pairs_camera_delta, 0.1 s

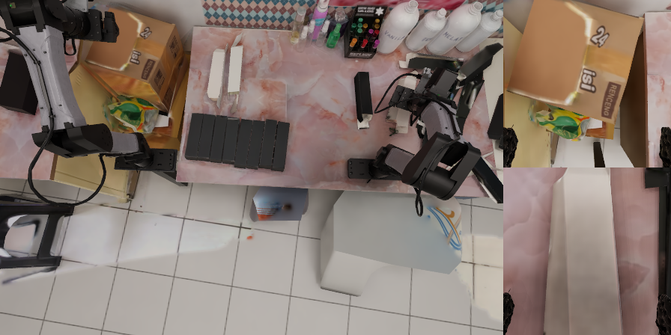R 543 -232 988, 22 -28 93, 93 35 -11, 93. L -400 -360 743, 1 -32 95, 100 6 1, 94. Camera 987, 0 -19 -98

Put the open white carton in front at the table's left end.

R: position x=-4 y=-6 z=-1 rotation rx=+2.4 ry=-1.8 rz=-1.3 grip=+1 | L: position x=+0 y=+0 z=+0
